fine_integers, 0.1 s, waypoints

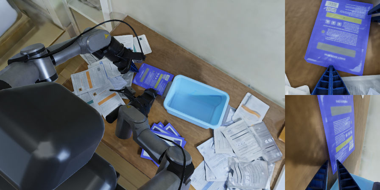R 460 -21 17, 78 2 -63, 63 2 78, 17. L 503 128 12, 23 -54 -81, -92 -40 0, 0. Camera 100 -202 1041, 29 21 -93, 59 -81 0
46046,-2087,1677,16708,17188,8195,1655,50343,12765,1154,22581,-14791,7351,0

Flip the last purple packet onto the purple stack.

47605,-2195,1877,16666,17225,8215,1626,49987,12823,830,22570,-14801,7220,0
